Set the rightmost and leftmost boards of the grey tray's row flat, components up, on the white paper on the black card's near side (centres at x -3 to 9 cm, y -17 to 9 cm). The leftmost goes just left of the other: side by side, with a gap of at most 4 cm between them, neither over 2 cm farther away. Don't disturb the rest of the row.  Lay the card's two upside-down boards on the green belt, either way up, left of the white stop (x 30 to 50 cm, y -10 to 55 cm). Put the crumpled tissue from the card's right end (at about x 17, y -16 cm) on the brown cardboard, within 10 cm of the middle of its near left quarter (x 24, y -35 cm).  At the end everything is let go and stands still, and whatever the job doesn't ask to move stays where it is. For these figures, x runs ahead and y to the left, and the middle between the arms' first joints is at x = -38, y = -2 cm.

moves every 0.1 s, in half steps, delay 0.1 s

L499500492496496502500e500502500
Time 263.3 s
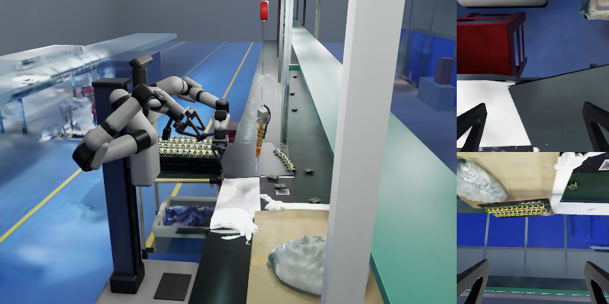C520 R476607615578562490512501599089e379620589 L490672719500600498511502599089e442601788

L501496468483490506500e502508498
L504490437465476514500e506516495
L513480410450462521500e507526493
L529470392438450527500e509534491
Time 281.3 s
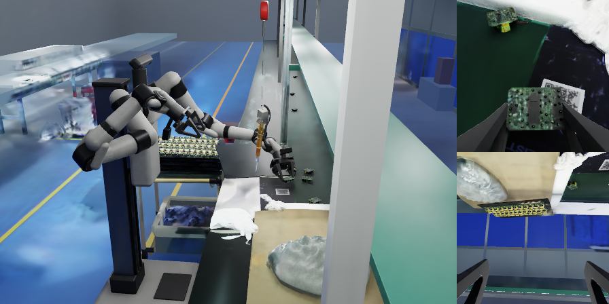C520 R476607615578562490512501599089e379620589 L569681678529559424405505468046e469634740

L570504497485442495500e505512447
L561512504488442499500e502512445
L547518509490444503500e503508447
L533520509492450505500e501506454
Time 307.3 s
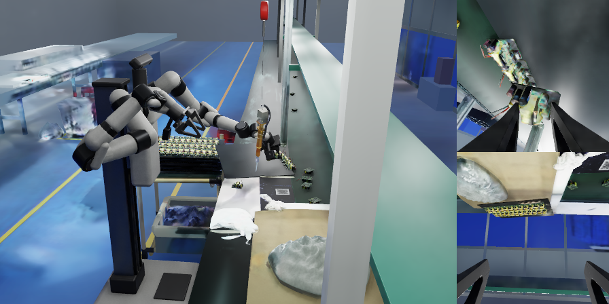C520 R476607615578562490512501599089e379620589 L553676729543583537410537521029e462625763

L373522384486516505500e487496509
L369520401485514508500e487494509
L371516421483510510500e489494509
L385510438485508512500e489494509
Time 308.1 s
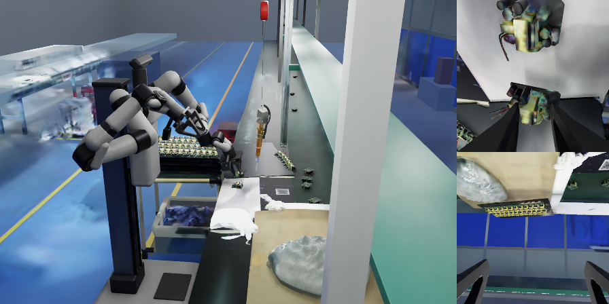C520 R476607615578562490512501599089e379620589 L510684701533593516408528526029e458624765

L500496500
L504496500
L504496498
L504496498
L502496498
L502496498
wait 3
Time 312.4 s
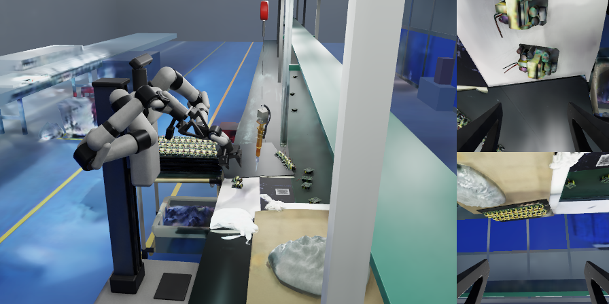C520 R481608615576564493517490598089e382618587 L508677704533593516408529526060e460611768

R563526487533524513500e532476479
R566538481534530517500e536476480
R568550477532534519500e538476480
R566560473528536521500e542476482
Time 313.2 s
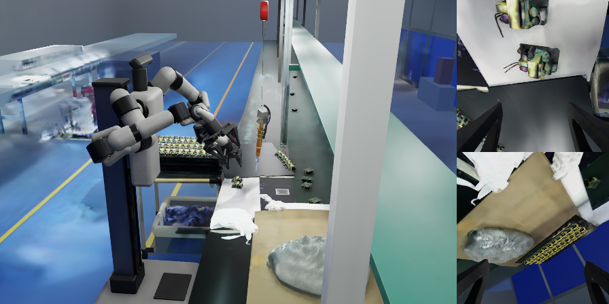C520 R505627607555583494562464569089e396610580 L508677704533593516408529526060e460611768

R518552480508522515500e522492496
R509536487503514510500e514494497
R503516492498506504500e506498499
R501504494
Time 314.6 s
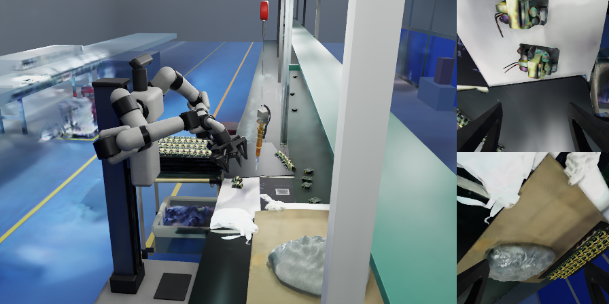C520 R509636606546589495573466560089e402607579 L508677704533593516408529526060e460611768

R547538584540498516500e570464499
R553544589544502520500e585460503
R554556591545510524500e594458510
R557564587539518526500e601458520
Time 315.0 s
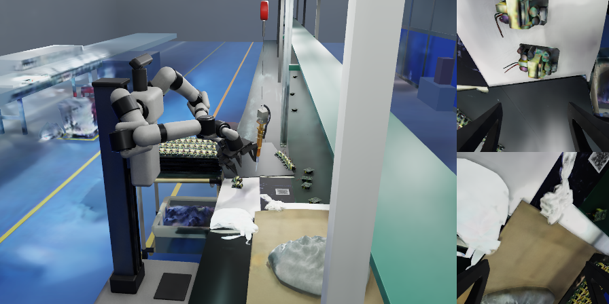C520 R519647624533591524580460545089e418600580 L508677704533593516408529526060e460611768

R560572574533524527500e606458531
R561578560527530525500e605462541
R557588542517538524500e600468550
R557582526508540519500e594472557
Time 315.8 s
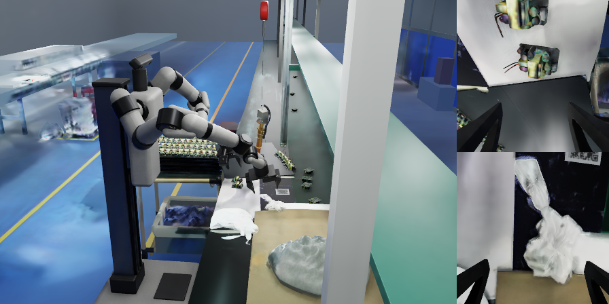C520 R539677635522594528598479494089e452590597 L508677704533593516408529526060e460611768

R527530487490520501500e536494538
R517516490494514499500e521496524
R509506491498508498500e507498509
R505498493
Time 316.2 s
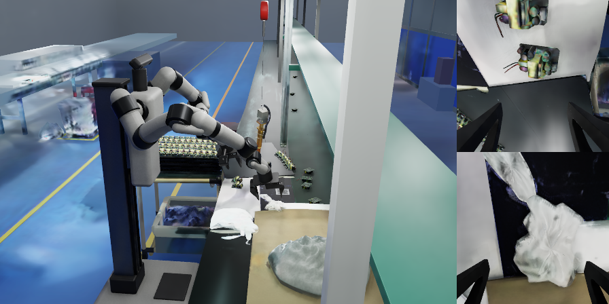C520 R542682634523595521597480486089e458589603 L508677704533593516408529526060e460611768

R505496493
R504496496
R504498496
R504498496
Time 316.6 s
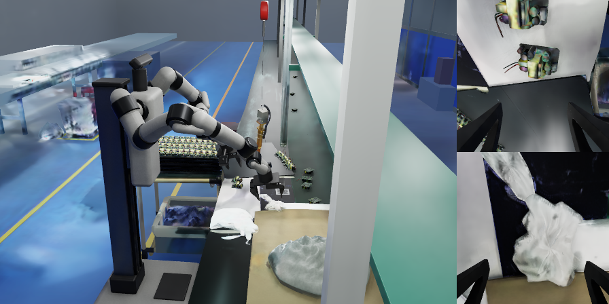C520 R542682633523595521597480486089e458589603 L508677704533593516408529526060e460611768

R504498496
R504498498
hold
hold
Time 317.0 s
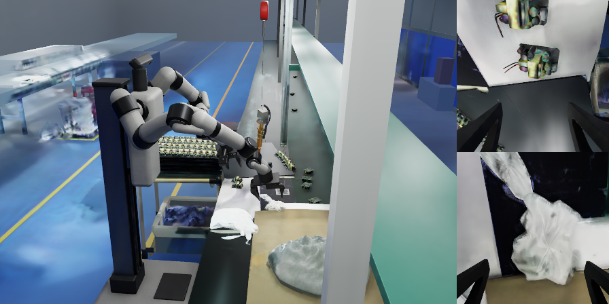C520 R543682633524595521597479485089e458589603 L508677704533593516408529526060e460611768

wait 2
R506522497500500500495
R512544495500498500495
R500550500500498502494
R481546506500498504494
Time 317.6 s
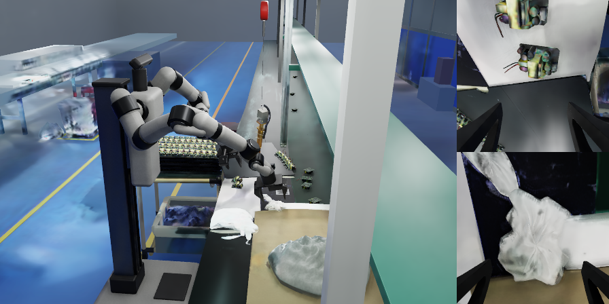C520 R546686631525595521596478484083e459591604 L508677704533593516408529526060e460611768

R473522509500498502494
R466510506500498502494e493482493
R462506502498498502495e493478493
R470498501500500502500
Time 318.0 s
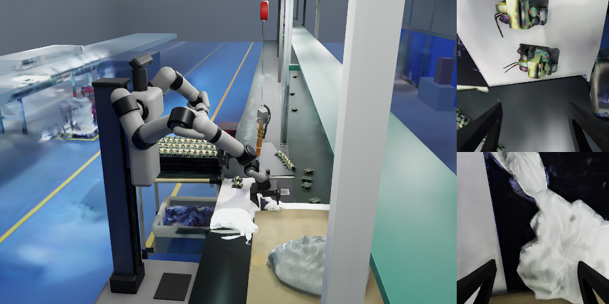C520 R540690632523595521597480485074e459592604 L508677704533593516408529526060e460611768

R488502505503500506500
R506508499501500510500
R508512499501500512500
R495520509503498512500
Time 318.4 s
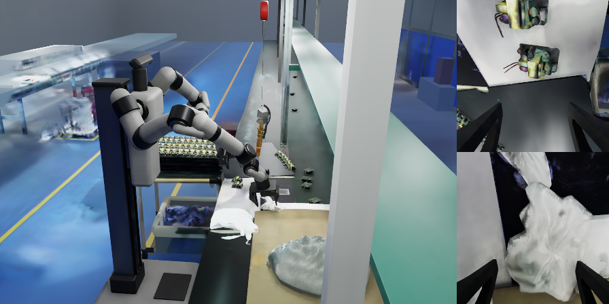C520 R541689631521596521597483484073e459591604 L508677704533593516408529526060e460611768

R487520509503498510500
R487518509501498508500
R492510505500498504495
R492508505500498504495
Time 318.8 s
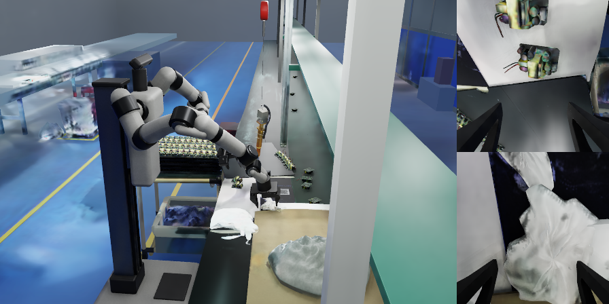C520 R540691632517596521598486484071e460592606 L508677704533593516408529526060e460611768

R492508503502498504494
R492508503502498504494
R494506503500498502494
R496504500500500500494
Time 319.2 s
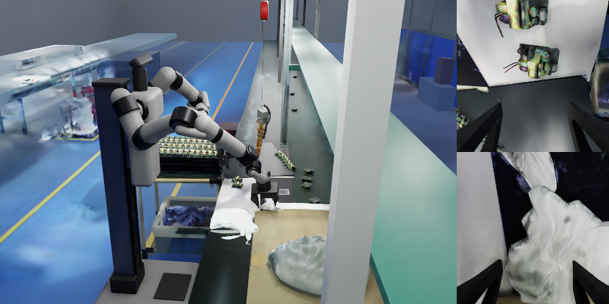C520 R539692633516596522598487485061e460592606 L508677704533593516408529526060e460611768

R498502500500500500494
R500500500500500500494
R500500500500500500494
R500500500500500500494
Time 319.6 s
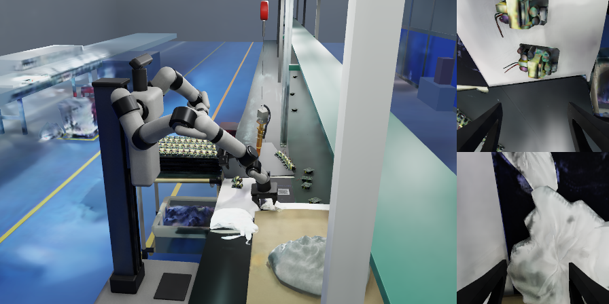C520 R539692633516596522598487485054e460592606 L508677704533593516408529526060e460611768

R500500500500500500494
R500500500500500500495
R500500500500500500495
R496486502500500500507
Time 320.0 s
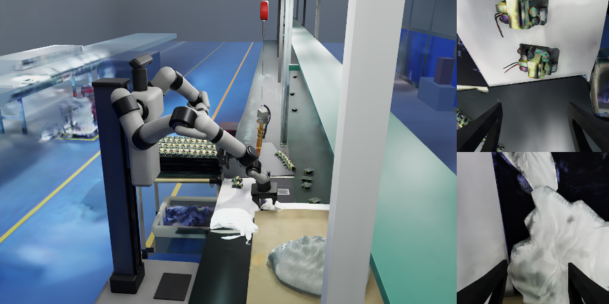C520 R539692633516596522598487485053e460592605 L508677704533593516408529526060e460611768

R494470505
R496454502
R507440493
R510456495
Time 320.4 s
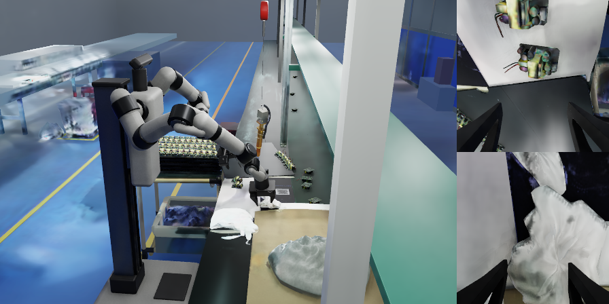C520 R537686633515596522598488485053e459589604 L508677704533593516408529526060e460611768

R506478499
R500494502
hold
R500496500
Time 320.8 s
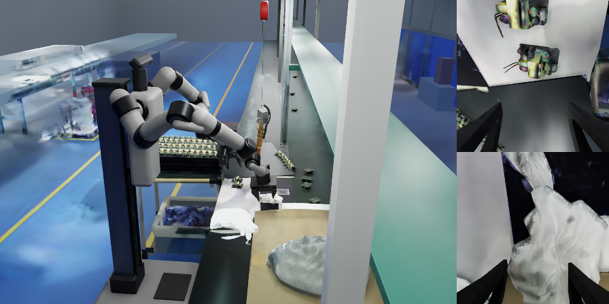C520 R538684632516596522598487485053e458587604 L508677704533593516408529526060e460611768

R500496500
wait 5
R509500471498506498500
R516500442495512494500
R518502422495518492500
R512504438495514494500
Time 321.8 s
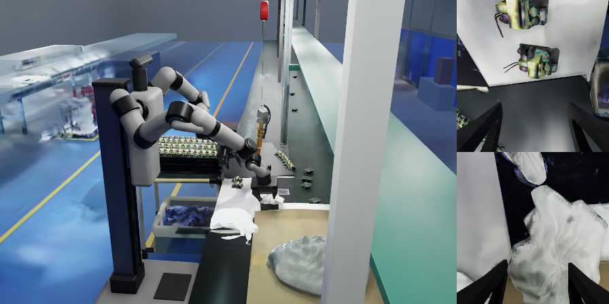C520 R539683627518596521597486481053e457587603 L508677704533593516408529526060e460611768

R516504442495512492500
R517506434495512492500
R519508416493516493500
R512508440495512494500
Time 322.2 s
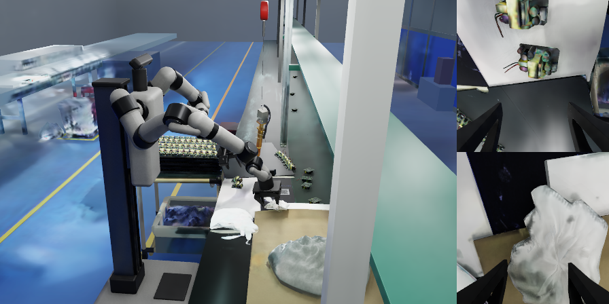C520 R542683613524596516594482470053e456589600 L508677704533593516408529526060e460611768

R513506446495510492500
R517506434493512493500
R519506416493516491500e502512500
R512506442495510494500
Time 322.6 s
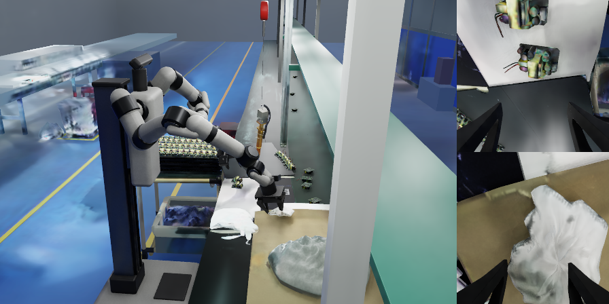C520 R545684601529595511590477462053e455591599 L508677704533593516408529526060e460611768

R513516454
R521524454
R510526459
R494532483
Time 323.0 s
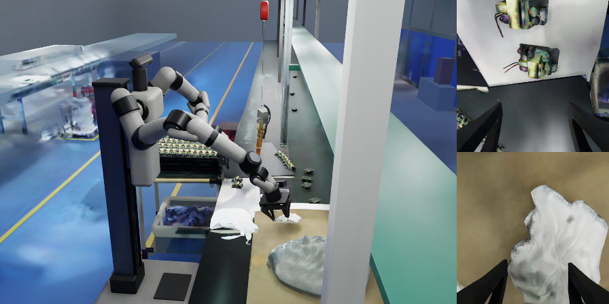C520 R548686589531595508588475459053e457595601 L508677704533593516408529526060e460611768

R497526508
R503512508500498498516
R504504498498500498516
R504500496498500498510
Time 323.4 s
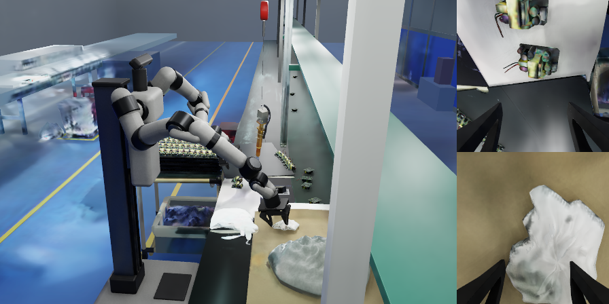C520 R547689591529595510589477460067e458596602 L508677704533593516408529526060e460611768

R502502496
R502502496
R502502496
R500464498500500498505
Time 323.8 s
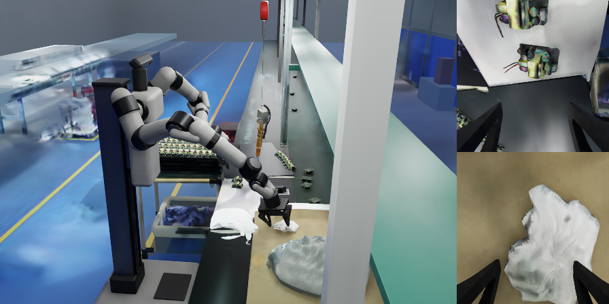C520 R547690591529595510589477460067e458595602 L508677704533593516408529526060e460611768

R496430498500500498505
R485404492
R474402483
R480442484
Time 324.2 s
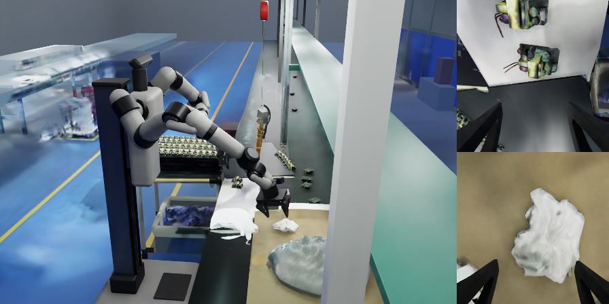C520 R544676591530595511589477460071e455586599 L508677704533593516408529526060e460611768

R495478492e482492486
R498502496e493508491
R496504498
R496506498
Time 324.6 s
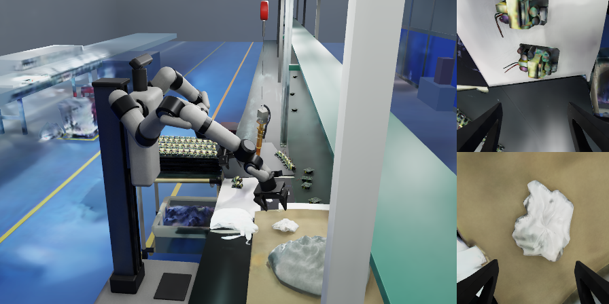C520 R543673590531595510588475460071e451581597 L508677704533593516408529526060e460611768

R498504498
R498504498
hold
hold
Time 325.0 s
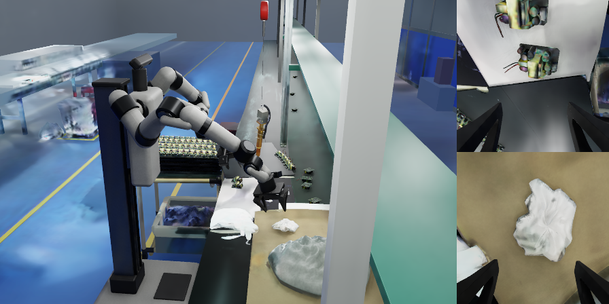C520 R543673590531595509588475460071e451582597 L508677704533593516408529526060e460611768

hold
hold
hold
hold
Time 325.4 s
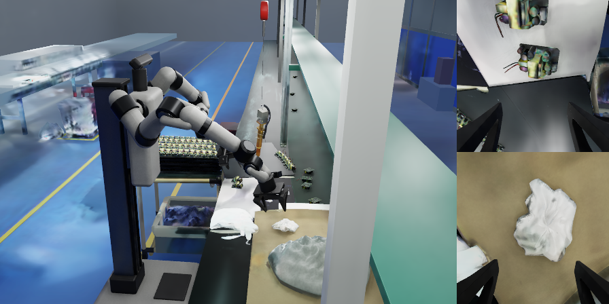C520 R543673590531595510588476460071e451582597 L508677704533593516408529526060e460611768

hold
hold
hold
hold
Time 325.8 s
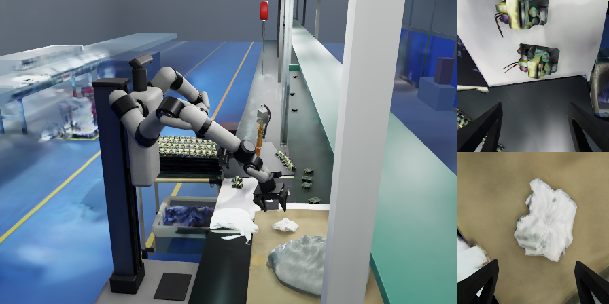C520 R543673590530595510588476460071e451582597 L508677704533593516408529526060e460611768

hold
hold
hold
hold
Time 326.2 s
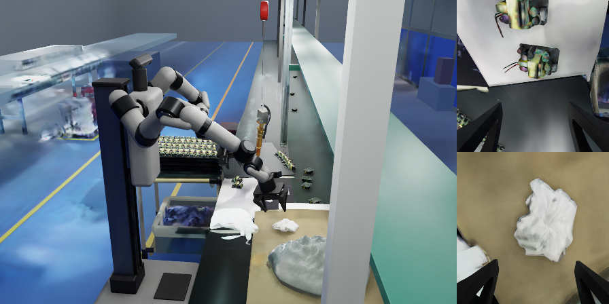C520 R543673590530595510588476460071e451582597 L508677704533593516408529526060e460611768

done
